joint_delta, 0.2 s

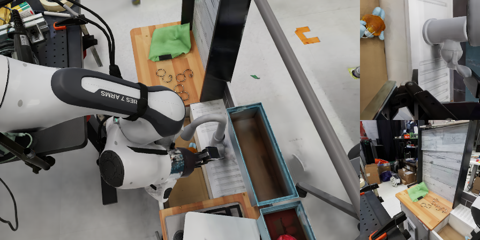R joints -60 79 36 -83 35 172 -5, 666 -339 223, 64 20 -74, 75 -1 66, 66. Camera 549 -570 959, 7 45 -89, 99 -16 0

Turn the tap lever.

R478492515469499508477499
